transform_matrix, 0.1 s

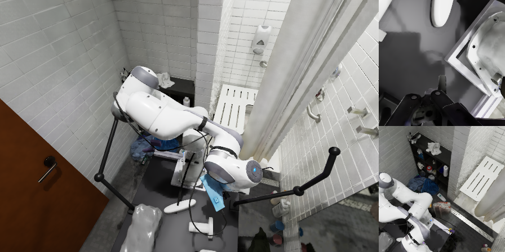R -187 -119 630, 17 33 -93, 72 60 34, 66. Camera -521 -84 1424, 64 15 -75, 22 -97 0
matrix: -0.672 0.721 0.167 -0.187 0.727 0.602 0.330 -0.119 0.138 0.343 -0.929 0.630; gripper: 0.066

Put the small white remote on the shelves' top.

matrix: -0.577 0.806 0.133 -0.252 0.786 0.504 0.357 -0.059 0.221 0.311 -0.924 0.617
